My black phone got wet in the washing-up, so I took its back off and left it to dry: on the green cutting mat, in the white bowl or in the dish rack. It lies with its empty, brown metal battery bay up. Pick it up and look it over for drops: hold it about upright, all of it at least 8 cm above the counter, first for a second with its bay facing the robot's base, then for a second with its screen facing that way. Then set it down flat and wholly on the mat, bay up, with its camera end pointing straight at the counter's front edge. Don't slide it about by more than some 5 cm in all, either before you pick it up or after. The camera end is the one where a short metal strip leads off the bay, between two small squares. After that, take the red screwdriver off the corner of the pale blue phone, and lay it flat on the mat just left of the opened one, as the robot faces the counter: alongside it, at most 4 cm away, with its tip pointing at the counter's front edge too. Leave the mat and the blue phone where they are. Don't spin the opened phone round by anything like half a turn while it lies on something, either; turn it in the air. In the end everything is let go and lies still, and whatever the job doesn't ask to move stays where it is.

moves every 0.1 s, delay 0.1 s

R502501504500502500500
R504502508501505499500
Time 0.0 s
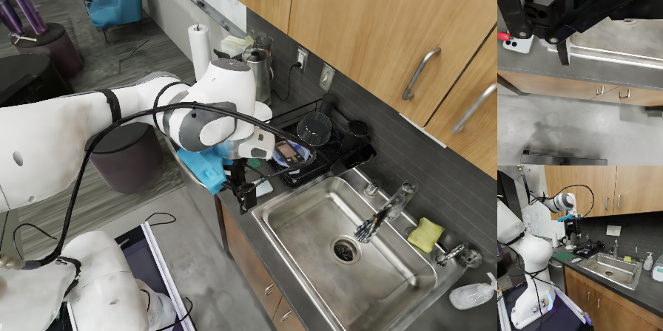C552 R490650339496598479440514579089e405563273

R511505520502512498500
R517508532504519497500
R525511548506528497500
R532514559507534496500
R538517567508539496500
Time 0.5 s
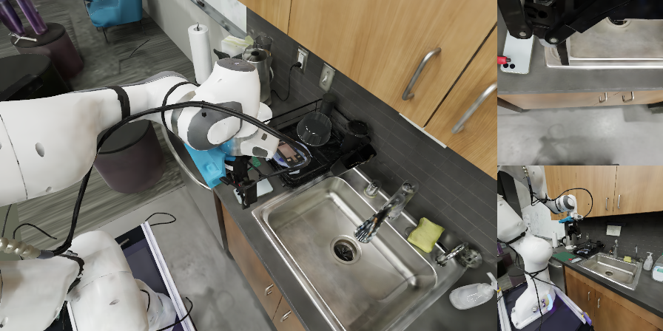C552 R492652345496598483453513587089e408562276

R541519571509542496500
R542520573510543496500
R543520574511543495500
R542521574512543495500
R541521573512543495500
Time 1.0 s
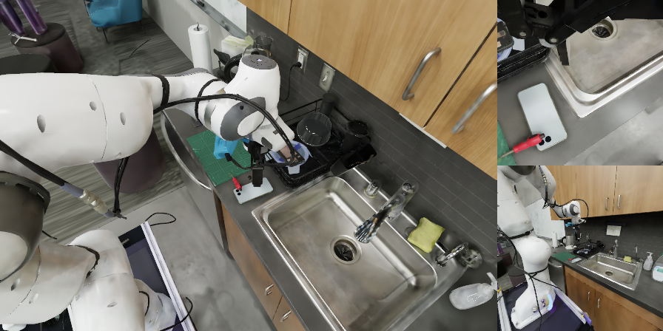C552 R507660371501600498508502600089e425559291

R541522572512544494500
R542523571512543493500
R543524570512543493500
R543526570513543493500
R543529571513541494500
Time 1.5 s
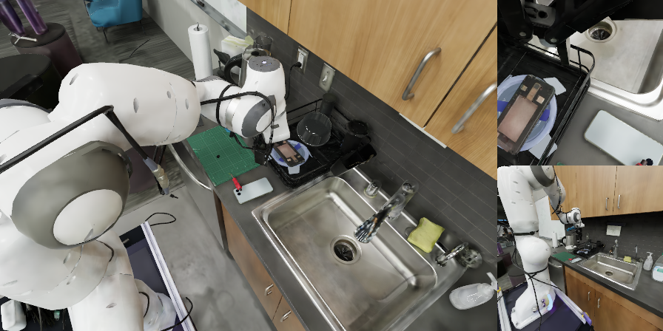C552 R519668393512599509553486584089e441561301

R543532572513539495500
R541537573510529497500
R542541573507521499500
R540543565503513501500
R538544559501508503500
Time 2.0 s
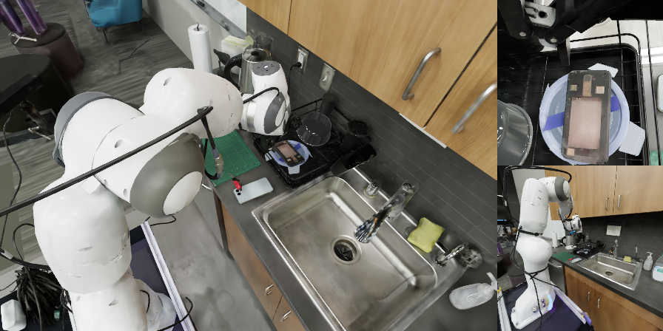C552 R532681418524596515582472550089e461571316

R531541545499504504500
R525538533497503504500
R519527521496502503500
R514518514496501502500
R510508508497501501500
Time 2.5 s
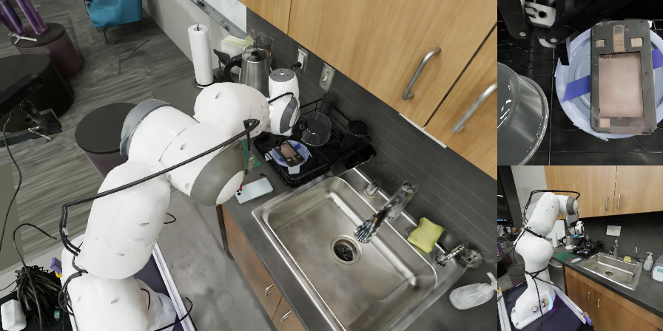C552 R540696431519597514586477546089e473585328

R508501505
R506497502
R505496501
R504497501
R504497500
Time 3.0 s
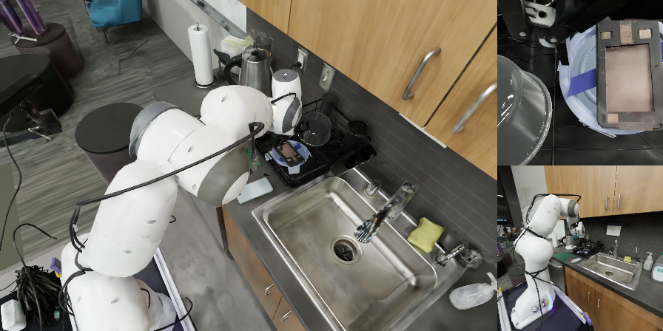C552 R541698433518598513586478546089e475588330

R503498501
R503499501
hold
hold
hold
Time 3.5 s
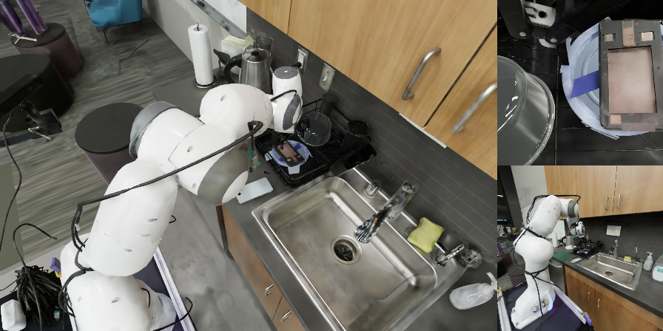C552 R542697433518598511586479546089e475589330

hold
hold
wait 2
R498502498498500502500
R496504496496500504500
R493510494491502508500
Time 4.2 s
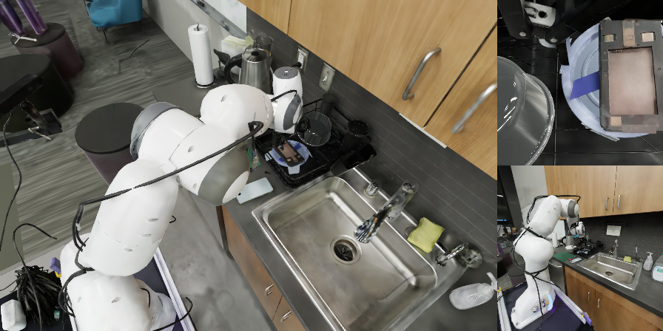C552 R542698432518598510586480546089e475590331

R490515494488503512500
R490519498488503514500
R491520502490503514500
R495518505493502511500
R497516507497502508500
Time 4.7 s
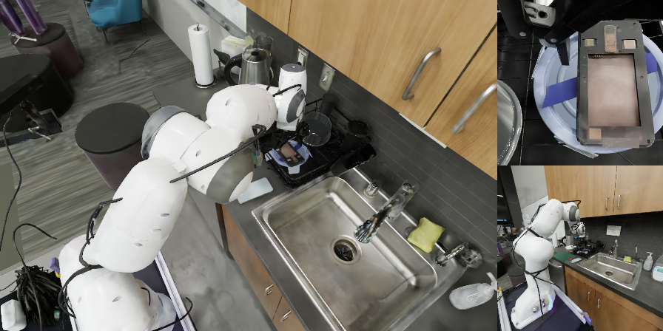C552 R539702427507600493589497545089e477596335

R498514507500501505500
R498511506501501504500
R497510504501500503500
R497507503501500503500
R497506503501500503500
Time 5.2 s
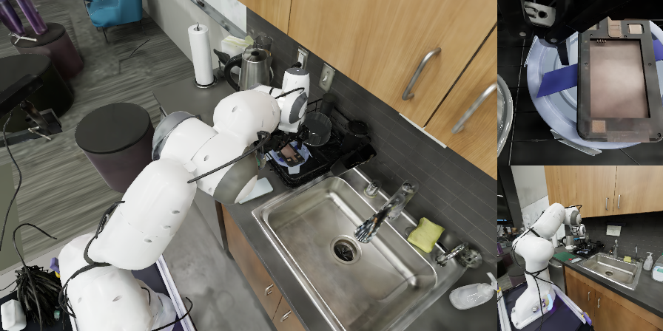C552 R540708428503599490589502545089e479601338

R497506503
R498504503
R498503503
R498501503
R497501503
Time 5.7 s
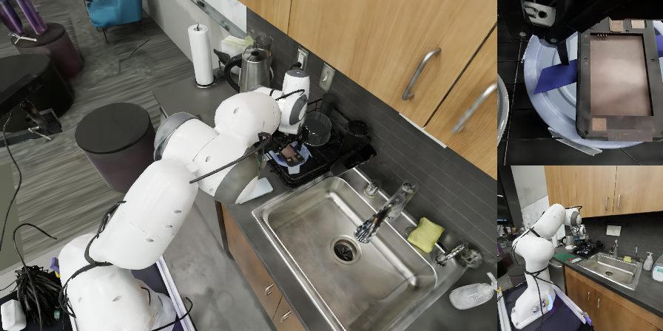C552 R540709428503599490589502545089e480602338

R497500503
R498500503
R499500502
hold
hold
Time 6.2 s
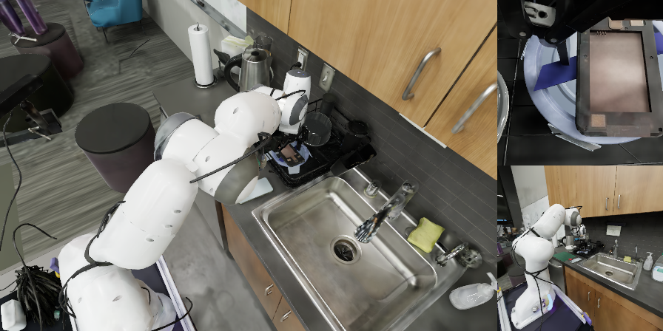C552 R539709429501600491589503545089e479603338

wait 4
R500501500
R500502500
R500502500500500500460
R500502500500500500460
R500501500500500500460
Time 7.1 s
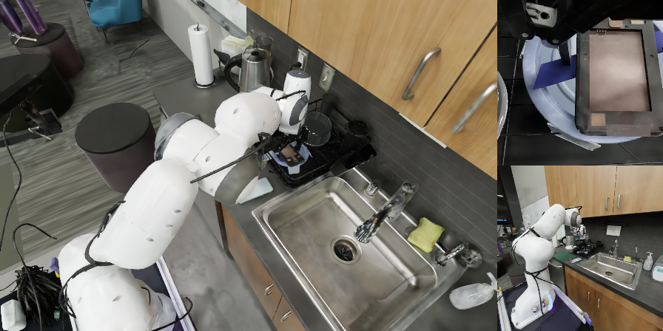C552 R539710429500600491589504545082e480603338

R500501500500500500460
R499502499500500500460
R499501499500500500460
R499501499500500500460
hold
